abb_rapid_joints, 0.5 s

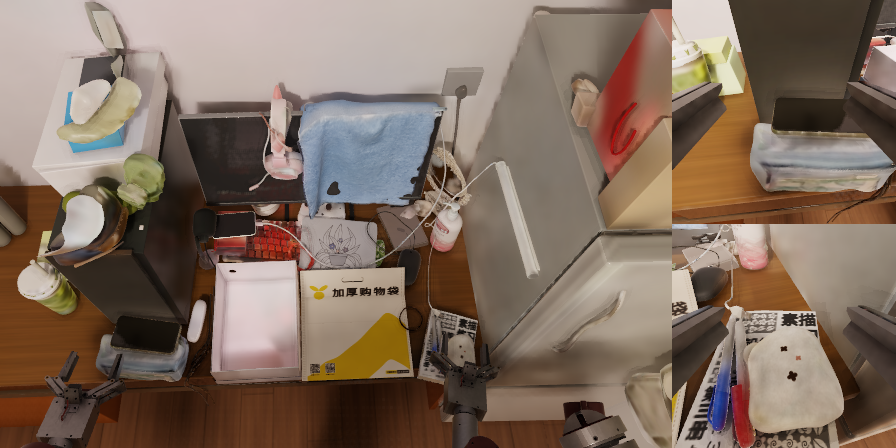R joints -90 70 21 -126 -60 107 85, 349 -353 88, 88 -23 -42, -27 -96 -4, 81. L joints 143 106 -89 -124 73 2 -65, 321 459 185, 93 -6 -35, -8 -100 -5, 83. Camera -24 -15 1322, 49 -3 -87, -4 -100 1
T_ROB_R: MoveAbsJ [-89.8,70.2,20.9,-126.4,-60.4,107.1,85.4], vmax, fine, tool0;
T_ROB_R: g_MoveTo 81.3;
T_ROB_L: MoveAbsJ [143.3,106.2,-89.4,-124.5,72.9,1.9,-64.5], vmax, fine, tool0;
T_ROB_L: g_MoveTo 82.6;

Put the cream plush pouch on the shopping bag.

T_ROB_R: MoveAbsJ [-91.8,68.4,16.7,-116.8,-65.3,101.7,97.4], vmax, fine, tool0;
T_ROB_R: g_MoveTo 82.3;
